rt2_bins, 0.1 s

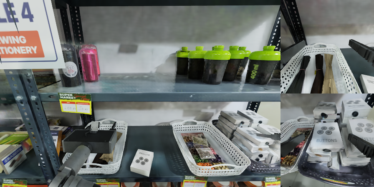R 572 -563 164, 85 18 -49, 15 -98 -11, 92. L 611 169 198, 99 -4 -14, -4 -100 0, 92. Base. Camera 129 0 516, 94 0 -33, 0 -100 -1

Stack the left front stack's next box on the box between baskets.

0 129 129 126 130 130 129 0 128 128 128 128 128 128 0 128 128 128
